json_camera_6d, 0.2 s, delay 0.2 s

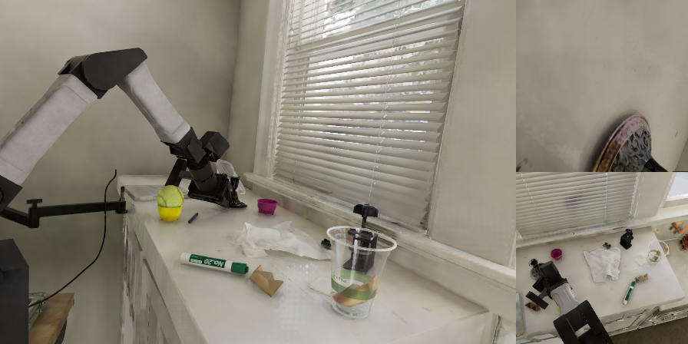R -88 89 956, 10 57 81, 25 -81 54, 23. Camera 248, 10 -99 -14
{"arm": {"position": [-0.088, 0.089, 0.956], "rotation": [-0.964, -0.144, 0.225, 0.246, -0.808, 0.536], "gripper": 0.023}}

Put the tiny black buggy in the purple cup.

{"arm": {"position": [-0.095, 0.069, 0.929], "rotation": [-0.962, -0.139, 0.234, 0.250, -0.792, 0.557], "gripper": 0.024}}
